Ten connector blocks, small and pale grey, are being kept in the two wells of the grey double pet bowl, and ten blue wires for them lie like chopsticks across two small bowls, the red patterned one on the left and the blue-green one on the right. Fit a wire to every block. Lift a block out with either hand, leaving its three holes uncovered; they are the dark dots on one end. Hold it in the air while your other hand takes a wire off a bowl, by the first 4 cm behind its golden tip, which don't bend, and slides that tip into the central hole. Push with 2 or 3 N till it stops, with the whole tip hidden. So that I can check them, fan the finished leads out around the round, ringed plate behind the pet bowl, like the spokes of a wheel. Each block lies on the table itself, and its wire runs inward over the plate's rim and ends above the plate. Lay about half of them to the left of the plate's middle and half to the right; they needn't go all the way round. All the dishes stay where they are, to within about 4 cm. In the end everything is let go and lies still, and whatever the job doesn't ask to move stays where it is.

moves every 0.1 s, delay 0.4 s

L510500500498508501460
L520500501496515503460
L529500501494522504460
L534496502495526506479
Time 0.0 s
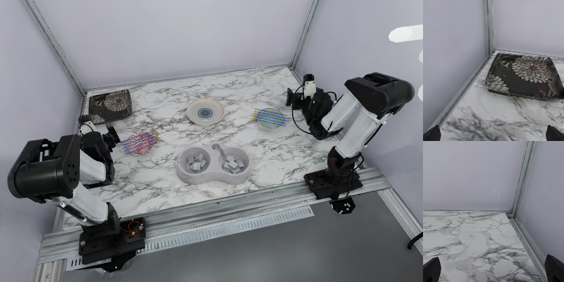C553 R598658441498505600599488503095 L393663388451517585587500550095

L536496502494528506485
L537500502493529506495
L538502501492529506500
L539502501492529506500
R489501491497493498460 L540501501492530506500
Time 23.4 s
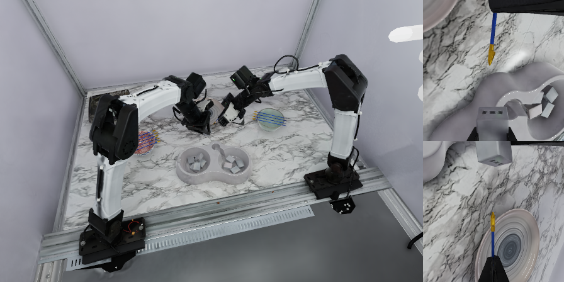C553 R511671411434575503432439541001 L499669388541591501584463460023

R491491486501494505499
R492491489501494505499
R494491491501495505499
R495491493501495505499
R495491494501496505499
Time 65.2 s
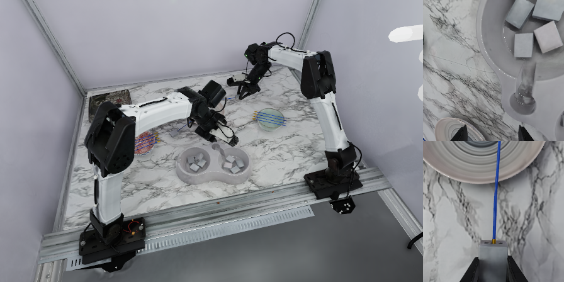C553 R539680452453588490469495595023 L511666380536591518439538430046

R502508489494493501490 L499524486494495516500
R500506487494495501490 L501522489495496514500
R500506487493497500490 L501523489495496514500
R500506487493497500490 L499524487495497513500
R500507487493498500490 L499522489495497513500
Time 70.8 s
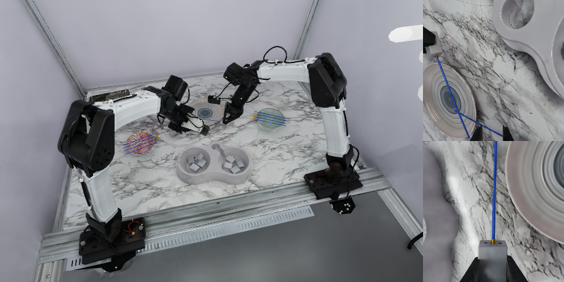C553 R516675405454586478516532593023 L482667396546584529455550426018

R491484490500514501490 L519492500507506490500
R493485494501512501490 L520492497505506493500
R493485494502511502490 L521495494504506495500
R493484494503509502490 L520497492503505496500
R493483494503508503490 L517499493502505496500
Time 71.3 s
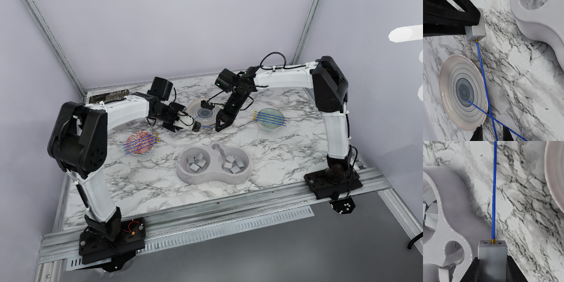C553 R509673394454586479532538587023 L481666399557574534461561431018

R494483496503507503490 L514500494501504497500
R495484498503507504490 L512501494501503497500
R495484498504506504490 L513502494501503497500
R495484498504505504490 L512502495501503497500
R496484500505504504490 L510502496501502497500
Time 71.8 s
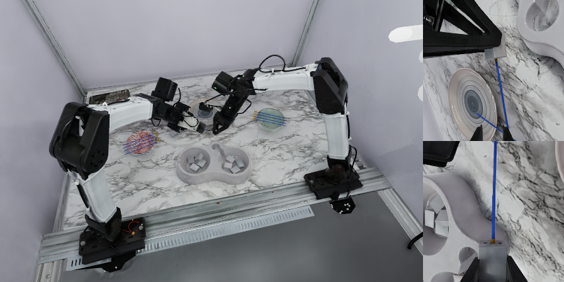C553 R507672390455587480540540582023 L487665397561572533459564435018

R497485502505503504490 L506502498
R498485504505503504490 L505503498
R498485505505503504490 L504503498
R498485504505502504490 L504503498
R499486504505502504490 L504503498
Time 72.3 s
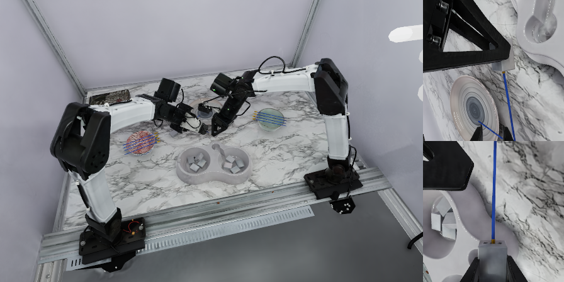C553 R506672388455587480544541580023 L489665396562572532458564436018

R499491502504501503490 L503501498
R500498501 L502500499
R500503500
R500505500
R500504500
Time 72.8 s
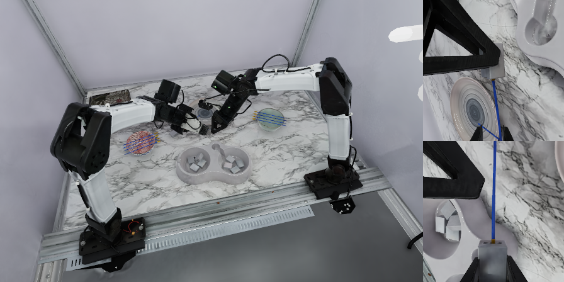C553 R506668389451586485544539581023 L490666395563571532458565437018

R500504499
R500504499
R500504499
R500504499
R500503500
R500503500
R500503500
R500503500
R500503500
R500503500
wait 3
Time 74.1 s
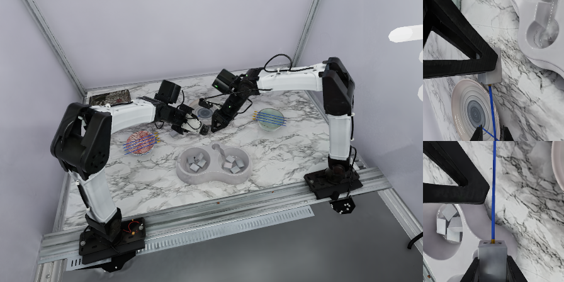C553 R506668390451586486544538581023 L491666395564570531459566437018

hold
L503503502
L505506503
L505506503
L507509505
L508510507
L508512508
L509513510
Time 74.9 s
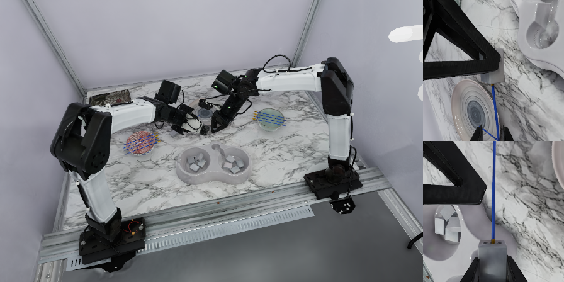C553 R506669390452586486544538581023 L491666395564570531459566437018

L509512511
L509510512
L507507512
L505504512
L504502512
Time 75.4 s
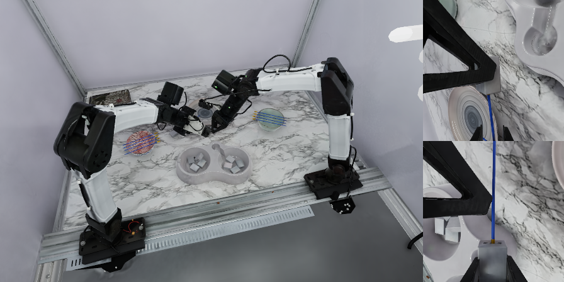C553 R506669390452586486544538581023 L493668395564571529458565436018

L504501511
L503501510
L503498508
L502495506
L501496503
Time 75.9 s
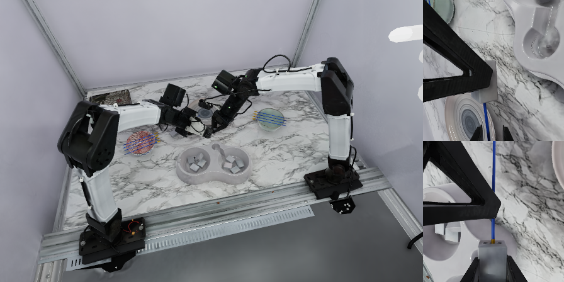C553 R506669390452586486544538581023 L494671395564571529458564436018

hold
hold
hold
hold
L500501499499501500482
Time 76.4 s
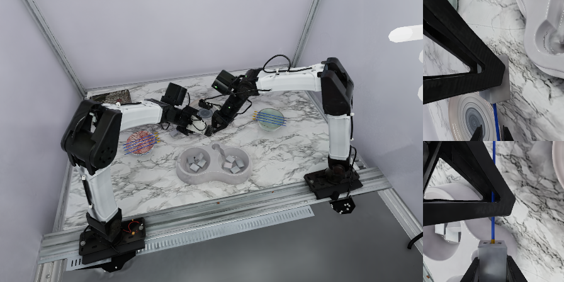C553 R506669389451586486544538581023 L495670398564570532459566437018

L500501499499501500482
L500501499499501500491
hold
hold
hold
hold
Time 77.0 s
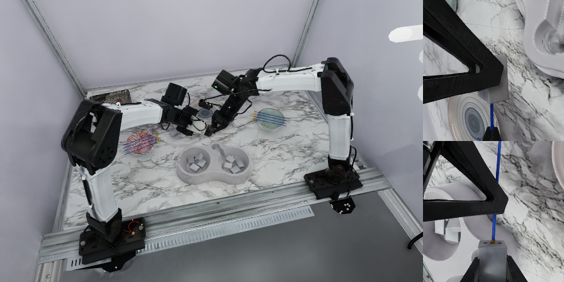C553 R506669390451586486544538581023 L495670398564570532459566437001

hold
L503499498
L506500497500502500500
L508499495
L508500495
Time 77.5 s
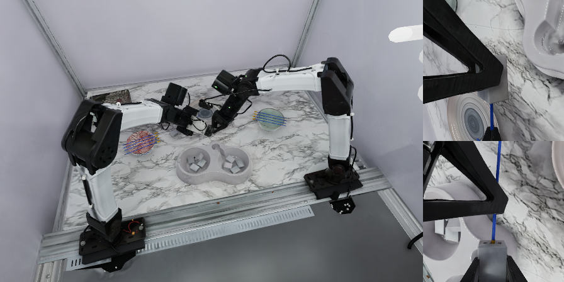C553 R506669389452586486545538581023 L495670398564571531459565436001

R499498500 L507499496
R498498501 L506499497
R498499501 L505499498
R498498501 L505499498
R498499501 L504499498
R498499501 L504499498
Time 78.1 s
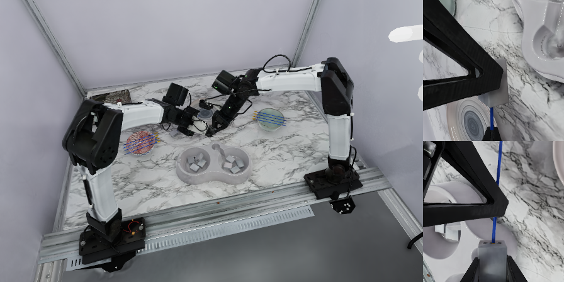C553 R506669389452587485545539581023 L496671397564571530458565437001

R498498501 L503499498
R498498501 L503499499
R498498501 L502499499
R498498502 L502499499
R497498502 L502499499
R497498502 L502499499
R498498502 L502499499
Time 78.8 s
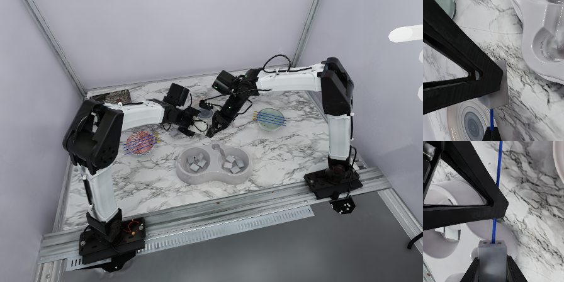C553 R506669389453587485545539581023 L496671397563571530457565437001

R497498501 L502499499
R498498501 L502499499
R498498501 L502499499
R498498502 L502499499
R498498501 L501499499
R498498501
R498498501 L501499499
R498498501
R498498501 L501499499
R498498501
R498499501
R498498501
R498498501 L501499499500501500522
R498498501 L501499499500501500522
R498499501 L501499499500501500518
R507503497498500496490 L492502504
R507503496498500497490 L492501504
R507503496498500497490 L493501504
R507503497498500497490 L494501503
R506503496498500497490 L496501502
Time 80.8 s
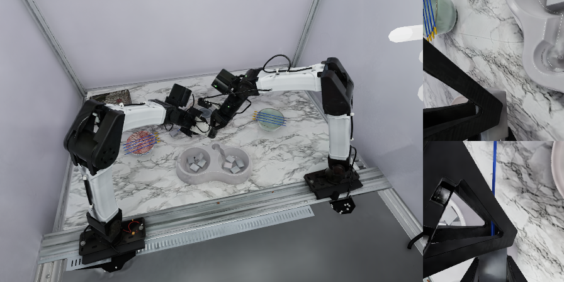C553 R504668390449585487543539581023 L499670395565570529457566438022

R506503497498500497490 L496501502
R506503497498500497490 L496501502
R506503497498500497490 L496501502
R504502498 L496501502
R502501499 L497502501
L498502500
L499502500
L499502500
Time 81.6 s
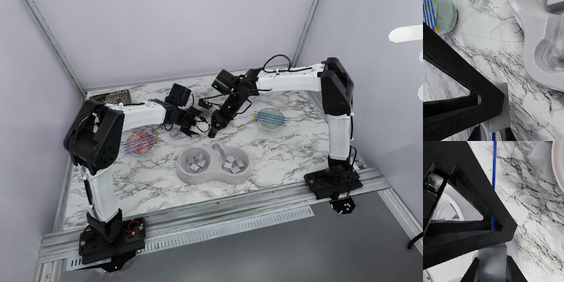C553 R506668390451586486544539581023 L498670396565570529457566438022

hold
hold
hold
hold
hold
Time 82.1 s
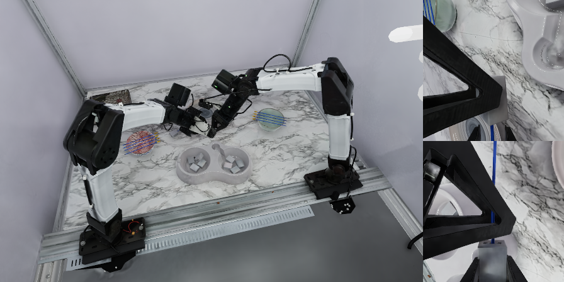C553 R506668389451586485545539581023 L498670396565571529457565438022

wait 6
L488492499
L475484499
L470480498
R507504513503495501490 L478479496
R515506526506491501490 L492479493501502497500
R516507527506489502490 L502485490501504497500
R521510535508487501490 L504489490500504497500
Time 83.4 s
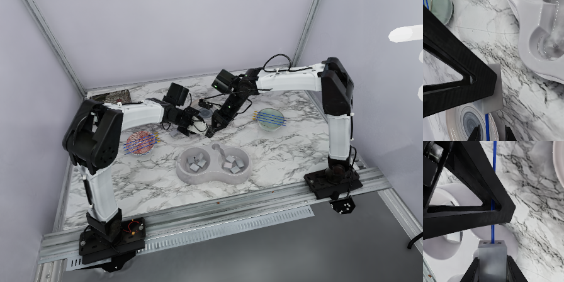C553 R506668389451586485544539581023 L492670397562573530457563436022

R523511534508483501490 L504490491500503497500
R522511529508482501490 L504490491500503497500
R524510531508480501490 L503490492500502498500
R525510532509479501490 L502493494
R523509529509480501490 L501499495
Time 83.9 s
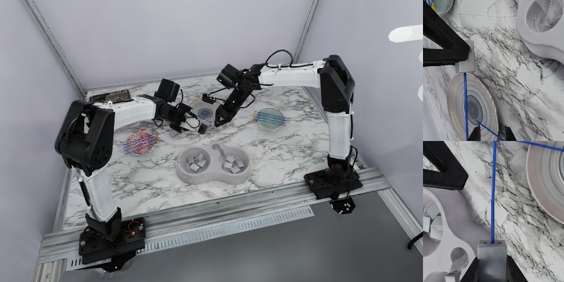C553 R511669400450586487536534587023 L488668398562572531457564436022

R524510530509479501490 L505504491498500503500
R526510530508479501490 L509506486496499507500
R523509527507479501490 L510506484496499509500
R525510529507479501490 L513508484495497513524
R527510528507478501490 L515507487495494515524
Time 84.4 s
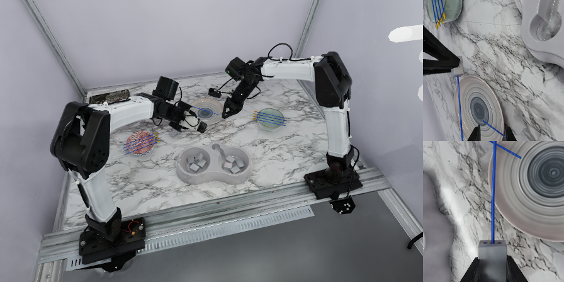C553 R519672415451586487519525595023 L489664397564570530458566438022

R525510525507480501490 L516505492495493515516
R526510526507479501490 L519509492495492517500
R527510526507479501490 L517518491492492519500
R524509524506480501490 L513525491491491520500
R526510525506480501490 L513528488491491521500
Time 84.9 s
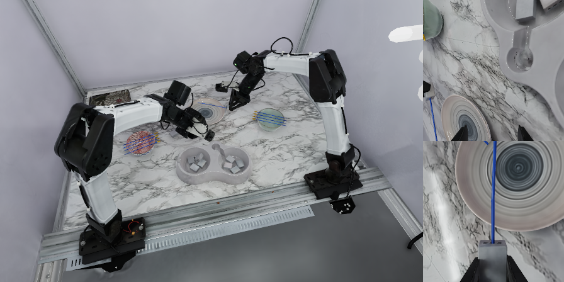C553 R527675430451586487499514599023 L498665387557579523448557437045

R528511525505479501490 L513526487491491522500
R525511522504480501490 L512523490492491520500
R524516518504480500490 L513522489493492521500
R522520511503481500490 L509524488493492520500
R519521507502482500490 L507523489493492520500
